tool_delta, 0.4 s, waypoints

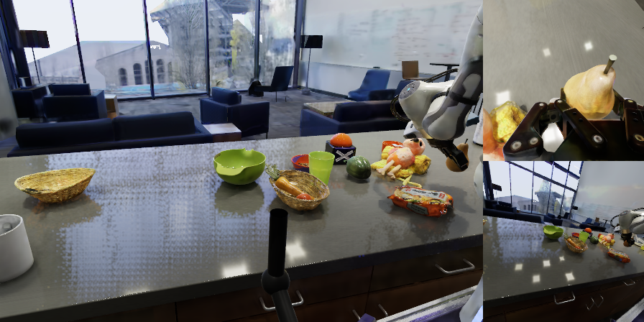R 726 379 990, 68 72 13, 3 15 -99, 63. Camera 475, 0 35 94, 100 0 0

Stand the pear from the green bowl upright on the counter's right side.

R470504531501497501460
